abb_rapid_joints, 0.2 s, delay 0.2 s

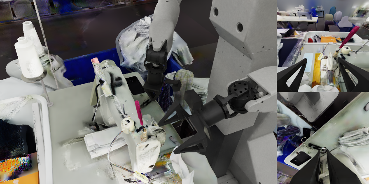R joints -10 -41 57 109 60 -6 80, 324 -114 76, 1 -2 -100, 64 77 -1, 18. L joints -32 3 2 -126 5 26 1, 439 233 270, 93 -3 -37, -3 -100 3, 89. Camera 666 594 781, -27 -71 -65, -93 37 0
T_ROB_R: MoveAbsJ [-10.1,-41.1,57.5,108.7,60.4,-6.1,79.9], vmax, fine, tool0;
T_ROB_R: g_MoveTo 17.8;
T_ROB_L: MoveAbsJ [-31.7,3.2,1.7,-125.8,4.7,26.2,1.3], vmax, fine, tool0;
T_ROB_L: g_MoveTo 89.4;

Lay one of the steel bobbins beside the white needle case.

T_ROB_R: MoveAbsJ [-11.4,-22.8,58.7,100.5,67.7,-30.1,86.6], vmax, fine, tool0;
T_ROB_R: g_MoveTo 12.9;
